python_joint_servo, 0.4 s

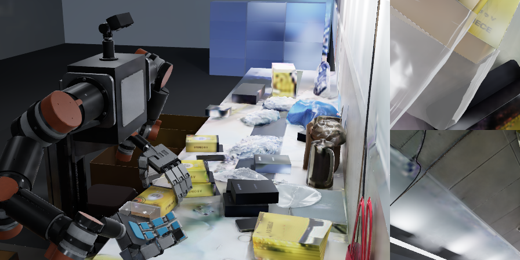R joints 124 -27 44 59 -50 81 118, 420 -534 242, 81 34 47, 28 -94 19, 140, tips -102 -35 149, -164 -201 127, -133 -216 126, -105 -236 123. L joints -66 -88 -18 95 -87 41 -65, 165 85 57, -4 25 -97, 100 -5 -5, 113, tips -102 40 146, -146 188 137, -108 192 140, -71 192 139. Camera 777 -1697 908, -24 92 -30, 97 25 0
right.servo_j([2.169, -0.468, 0.766, 1.024, -0.868, 1.421, 2.068])
right.gripper.move(0.140)
right.move_thumb(-0.102, -0.035, 0.149)
right.move_index(-0.164, -0.201, 0.127)
right.move_middle(-0.133, -0.216, 0.126)
right.move_ring(-0.105, -0.236, 0.123)
left.servo_j([-1.154, -1.535, -0.317, 1.657, -1.514, 0.719, -1.140])
left.gripper.move(0.113)
left.move_thumb(-0.102, 0.040, 0.146)
left.move_index(-0.146, 0.188, 0.137)
left.move_middle(-0.108, 0.192, 0.140)
left.move_ring(-0.071, 0.192, 0.139)

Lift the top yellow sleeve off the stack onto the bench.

right.gripper.move(0.142)
right.move_index(-0.163, -0.200, 0.128)
right.move_ring(-0.104, -0.235, 0.124)
left.servo_j([-1.167, -1.523, -0.319, 1.629, -1.496, 0.715, -1.178])
left.gripper.move(0.133)
left.move_index(-0.147, 0.190, 0.136)
left.move_middle(-0.114, 0.201, 0.137)
left.move_ring(-0.083, 0.213, 0.136)
